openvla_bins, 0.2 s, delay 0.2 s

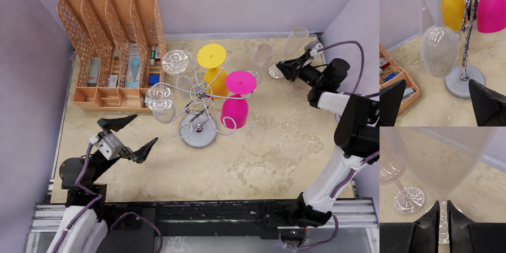R 362 -249 831, -65 -67 36, 76 -62 21, 9. L -137 6 613, 72 -68 13, 69 71 -13, 89. Camera 801, -1 -31 -95

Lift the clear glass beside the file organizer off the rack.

128 129 133 125 128 129 0 130 127 131 127 127 130 255
